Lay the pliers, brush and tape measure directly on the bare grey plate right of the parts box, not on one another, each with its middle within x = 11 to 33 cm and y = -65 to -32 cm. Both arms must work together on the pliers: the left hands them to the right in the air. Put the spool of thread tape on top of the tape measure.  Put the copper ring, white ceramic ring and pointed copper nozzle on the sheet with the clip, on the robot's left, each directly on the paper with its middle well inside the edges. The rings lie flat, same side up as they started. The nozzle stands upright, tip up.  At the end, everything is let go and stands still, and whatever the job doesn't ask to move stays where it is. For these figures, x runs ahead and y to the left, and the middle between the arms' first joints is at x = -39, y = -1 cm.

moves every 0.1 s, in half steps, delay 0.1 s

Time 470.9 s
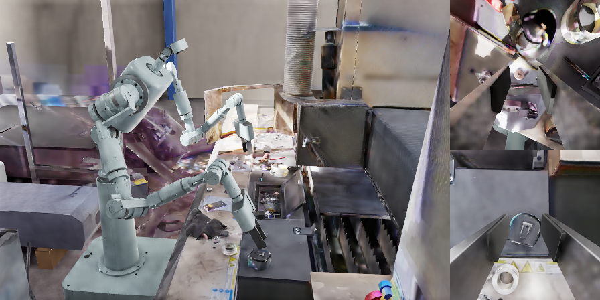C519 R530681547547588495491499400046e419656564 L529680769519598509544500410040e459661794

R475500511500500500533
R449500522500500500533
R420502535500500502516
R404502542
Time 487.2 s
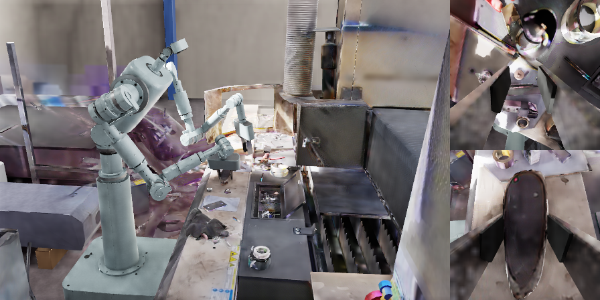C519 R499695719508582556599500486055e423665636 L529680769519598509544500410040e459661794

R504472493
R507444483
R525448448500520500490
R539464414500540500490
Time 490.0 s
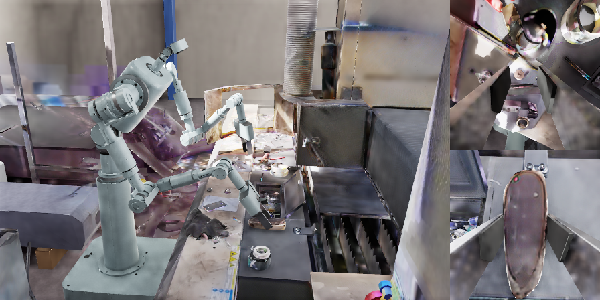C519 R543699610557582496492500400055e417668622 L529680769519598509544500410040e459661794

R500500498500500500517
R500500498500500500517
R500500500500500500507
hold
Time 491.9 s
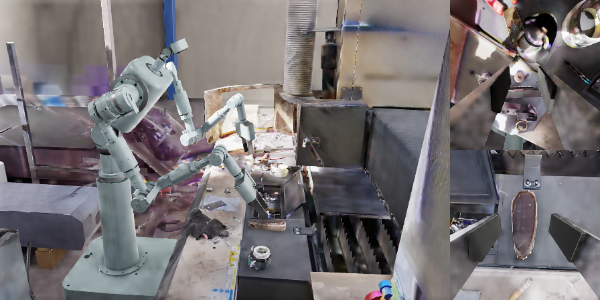C519 R538686610557582496493500400072e420668622 L533681771520597511549499413040e459661792

L599544579513454484500e500492459
L578546581515460487500e500492461
L544534554510474492500e499494473
L514514521504490499500e500498488
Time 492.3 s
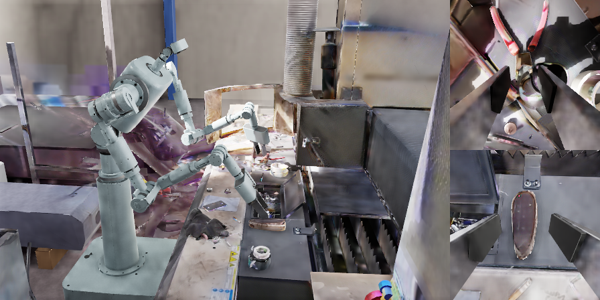C519 R538686610557582496493500400072e420668622 L551689786526593526572500430040e458660786

L504502503
hold
hold
hold
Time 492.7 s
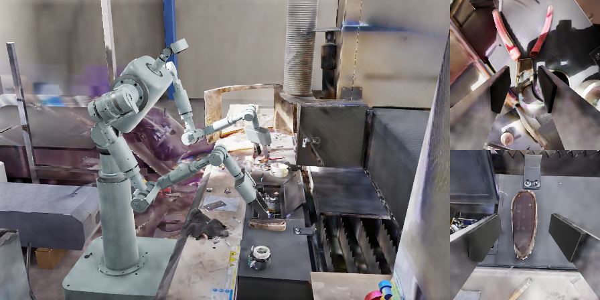C519 R538686610557582496493500400072e420668622 L552690787525593528574500432040e459660784

L498500502500500500520
L500500502500500500520
L500500500500500500507
hold
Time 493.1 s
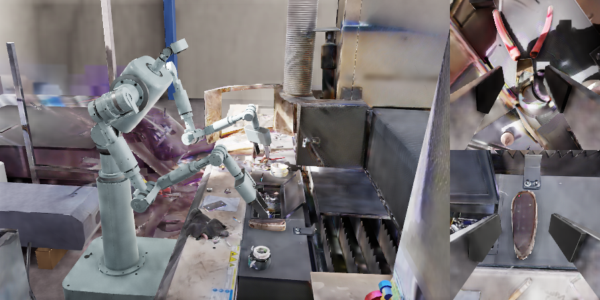C519 R538686610557582496493500400072e420668622 L552690787525593528574500432061e459660784

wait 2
L507524505
L514546511
L508546510e497508538
L503536507e500508543
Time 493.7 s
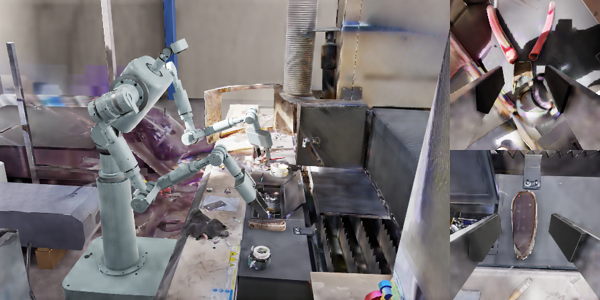C519 R538686610557582496493500400072e420668622 L554695788525593528574500432061e458660786

L503518507
L500504502
hold
hold
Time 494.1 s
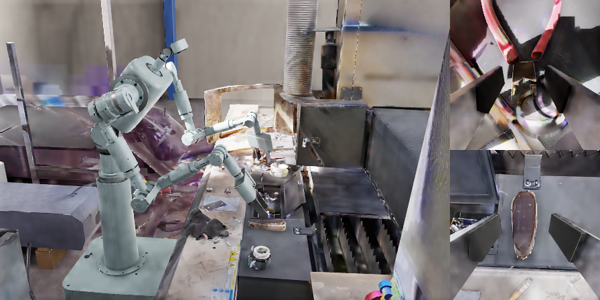C519 R538686610557582496493500400072e420668622 L554699789525593528574500432061e458661791

R500498500500500500479 L500500500500502500465
R500498500500500500479 L500500500500502500465
R500500500500500500492 L500500500500500500481
L500500500500500500490
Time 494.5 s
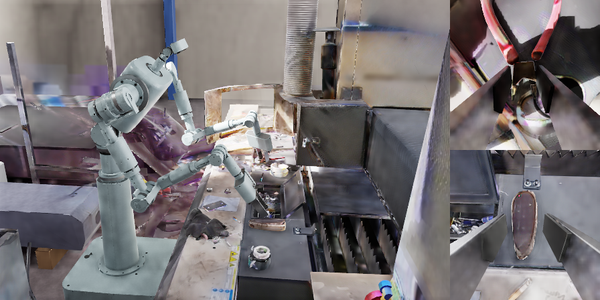C519 R538686610557582496493500400053e420668622 L554699789525593528573501432037e458661791

L500500500500500500490
L500500500500500500490
L500470500
L500438500
L497418485498506498490
L491412474498510498490e531484506
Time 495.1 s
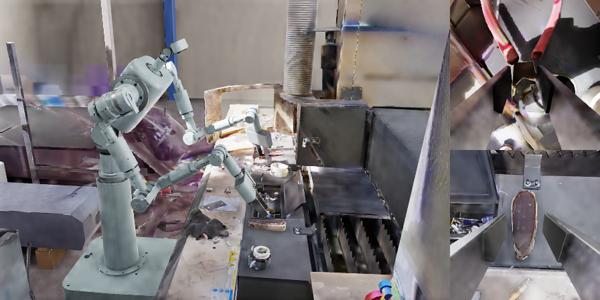C519 R538686610557582496493500400052e420668622 L553692788525593527573501431037e460660791

L474436438500536498490e509498518
L459460408500562498490
R500470502 L444484393500568500490
R498440502 L442490393500568500490
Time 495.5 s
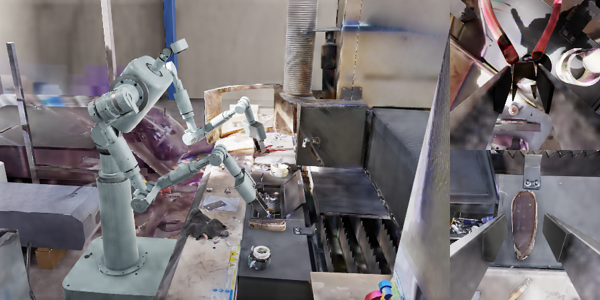C519 R538685610557582496493500400052e421667622 L547679773533593518547500412037e461660792

R489426516498494500500 L439494388500570500490
R475426532498486500500 L439494386500570500490
R457448555497460504500 L437496384500570500490
R441470570495436505500 L437496384500570500490
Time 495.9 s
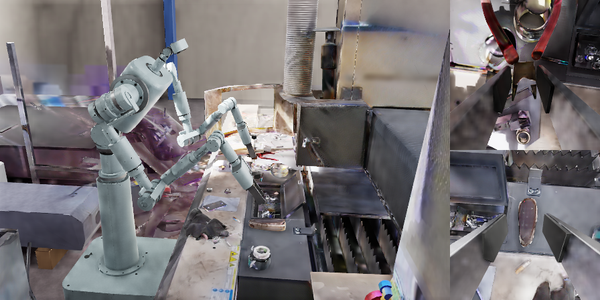C519 R533671615555583501502499400052e426666622 L533678750537593499497501400037e456663794

R427488579495428507500 L437498384500572500490e509496506
R420498586495430507500 L437498386500572500490e516492503
R419500592495430507500e497502495 L437498388500570500490
R416500593495428507500 L437500384500568500490
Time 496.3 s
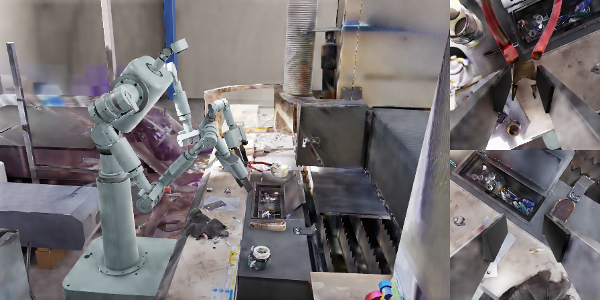C519 R518669634544586525553497415052e426666617 L520678725531593480446500416037e458662794

R419500592495428507500 L439500384500570500490
R419500590495430507500 L439498386500572500490
R432498576495442507500 L447498400500564500490e515484454
R445498562495452505500 L452498411500556500490e509484447
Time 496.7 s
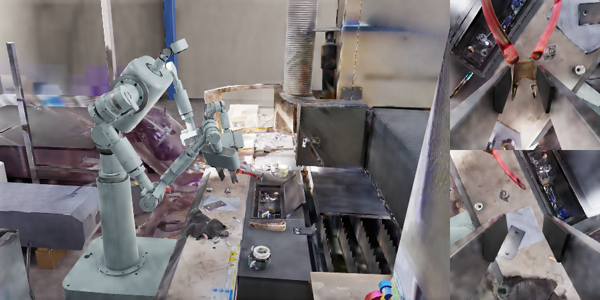C519 R502668651525589538586498449052e428666617 L508678703518593468413500450037e463659789

R463498544497466504500e509494528 L465498432500540500490
R476500528500480502500e502496531 L476498455500526500490
R489500516500492500500 L488498479500512500490
R497500505 L499498496e494502491
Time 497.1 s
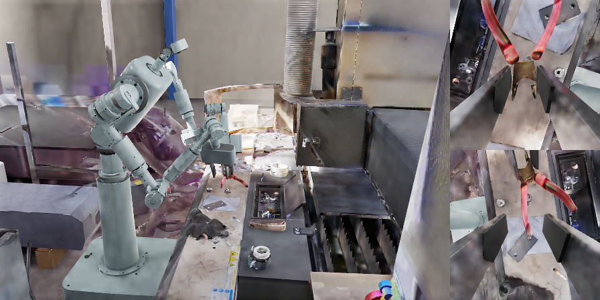C519 R493668661511591540597500474052e430664621 L500678688507593464402500480037e465656781

Le491504494
hold
hold
hold
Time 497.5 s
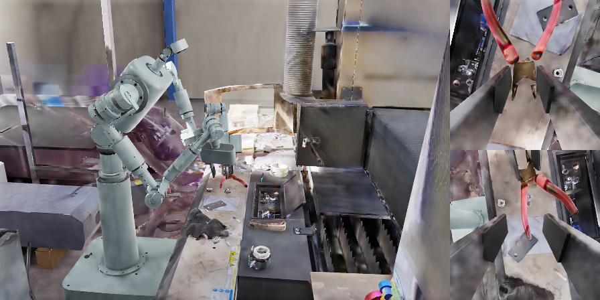C519 R493668661511591540597500474052e429665621 L500677688507593464402500481037e465656780

hold
R502520511502498500500
R504540523
R501546525
R502542523500498502500
R500534518e479504522
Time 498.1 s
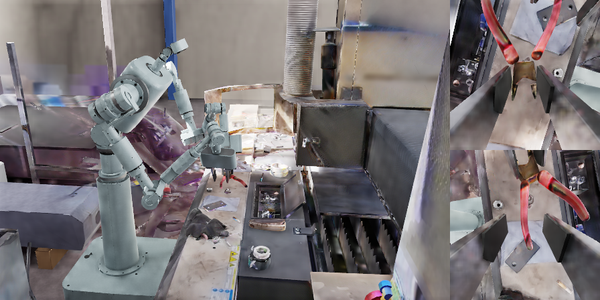C519 R494676665511591541597500475052e425666622 L500677688507593464402500481037e465656780

R500528512e479504524
R498514510
R500504502
hold
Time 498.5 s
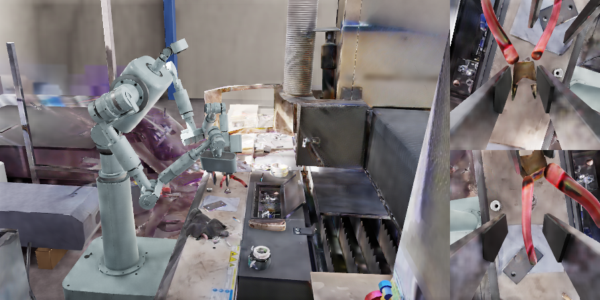C519 R494680668510591541597500476052e422667625 L500677688507593464402500481037e465656780

hold
R500500500500500500460
R500500500500500500460
R500500500500500500465
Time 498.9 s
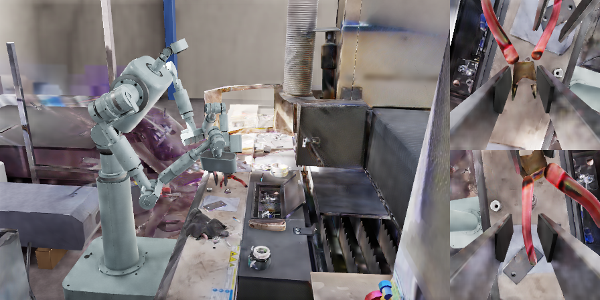C519 R494680668510591541597500476026e422667625 L500677688507593464402500481037e465656780

R500500500500500500484
R500500500500500500488
R500500500500500500488
R500500500500500500488
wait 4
L500500500500500500527
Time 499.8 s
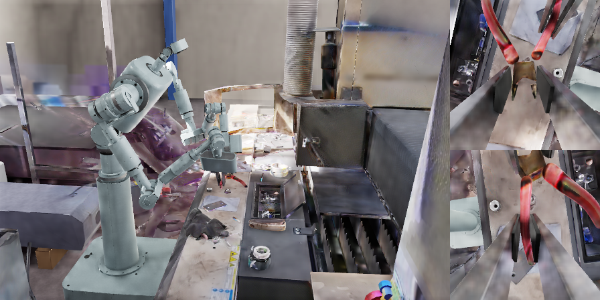C519 R494680667510591541597500476013e422667625 L500677688507593464402500482037e465656780

L500500498500500500527
L500500500500500500514
hold
hold
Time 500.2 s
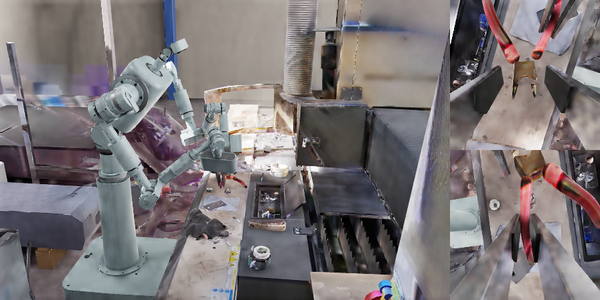C519 R494681667510591540597500476013e422667625 L500677688507593464402500481063e465656780

hold
R506500471
R511500443
R520500420500506500490
R528500412500512500490
R546502401500538500490 Le487506491
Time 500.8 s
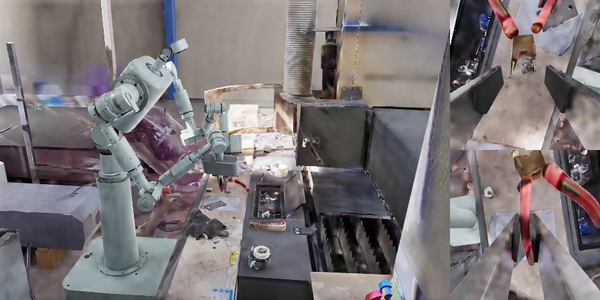C519 R496680656510591541596501474013e423667620 L500677688507593464402500481063e464656779

R560502394500564500490e493502496 Le487506491
R562504392500570500490e495500505
R564502392500570500490
R565502390498572500490
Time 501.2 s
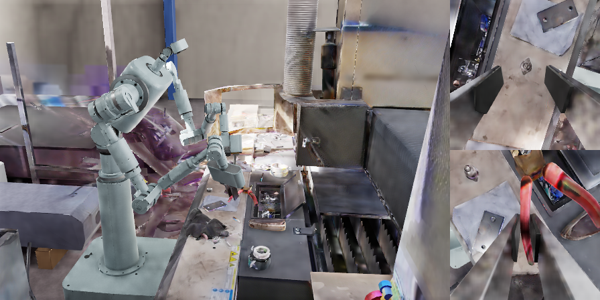C519 R509681632527591532575501434013e423667617 L500677687507593463402500481063e463657779

R565502390500572500490
R564502392500570500490
R566502393500570500490
R557510407500568500490
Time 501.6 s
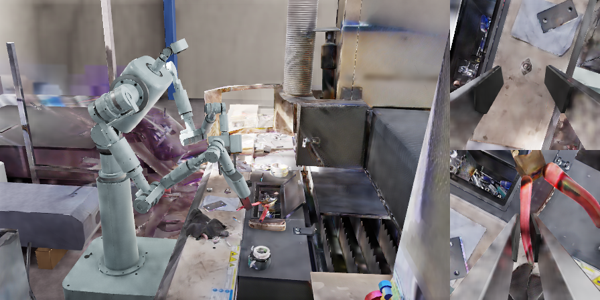C519 R523681609540591512530500405013e426666618 L500677687507593463402500481063e463657778

R548518422500566500490
R535544446500538500490e503500496
R525564464500512500490e488508479
R509564477
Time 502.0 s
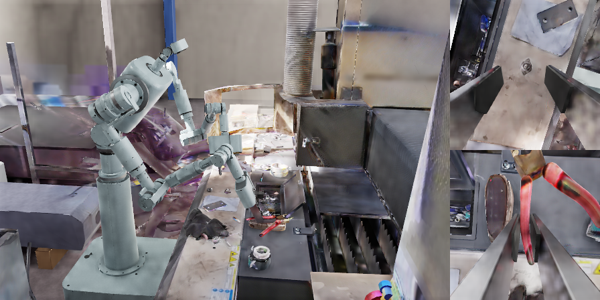C519 R533688595543590498494500400013e430664620 L500677687507593463402500481063e463657778

R499554494
R498544500
R498536500
R498518500
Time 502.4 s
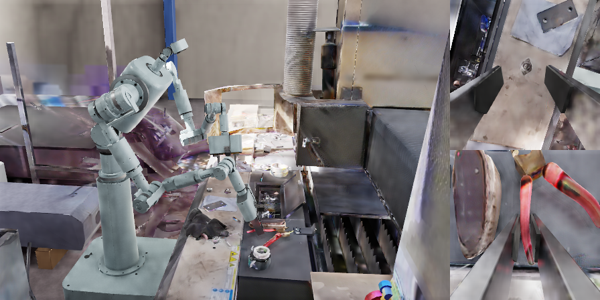C519 R533699593542591497493500400013e425666619 L500677687507593463402500481063e463657778

R500504500
hold
hold
hold
R500500500500500500517 L476500497498500500481
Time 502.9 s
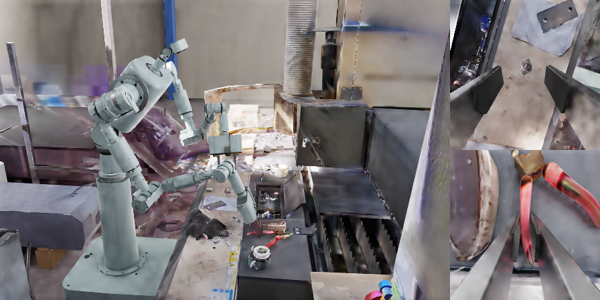C519 R533701593541591497493500400013e425666619 L500677687507593463402500481063e463657778

R500500500500500500517 L452500497498500500481
R500500500500500500509 L428506494496502499493
L414508491494500499500
R496480501 L422526491
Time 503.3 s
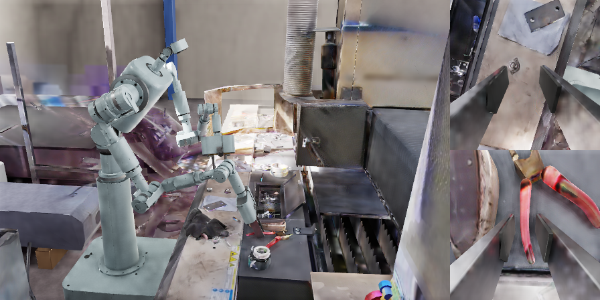C519 R533701593541591497493500400030e425666619 L489678686508592461402500481047e457660779

R492460500 L437540489
R490446500 L467542491
R488442500 L487538493e461516500
R492452500 L498522498e465512493
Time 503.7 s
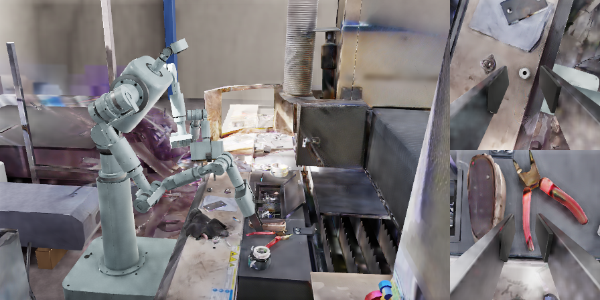C519 R531692594541591498493501400030e427665618 L479685685508591460402500481046e449665781

R496464501e511496484 L496508497
R498482500e505498485
R499494496
hold
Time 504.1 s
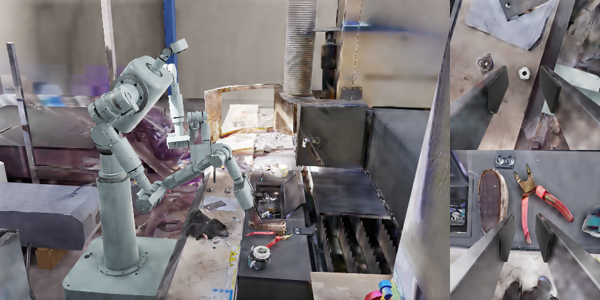C519 R530686593542591497492500400030e429665616 L478687684507592461402500481046e445666780

hold
L502522492
L501542484
L502542488
L501534494e474508499
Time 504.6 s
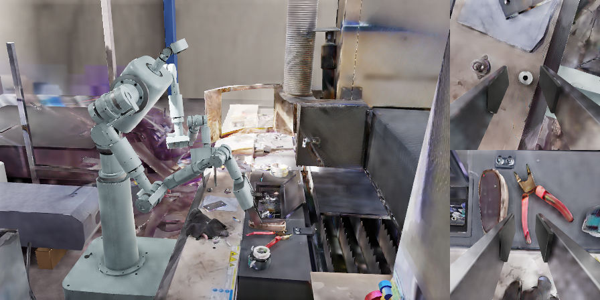C519 R530686593542591497492500400030e429665616 L479692682508591460402500481046e444667781

L500518498e476506495
L496506497
hold
hold
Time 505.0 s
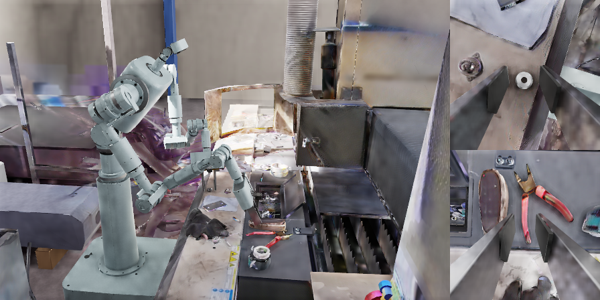C519 R530686593542591497492500400030e429665616 L479695681507592461402500481046e441668781

hold
L500500500500500500467
L500500500500500500467
L500500500500500500482
L500500500500500500488
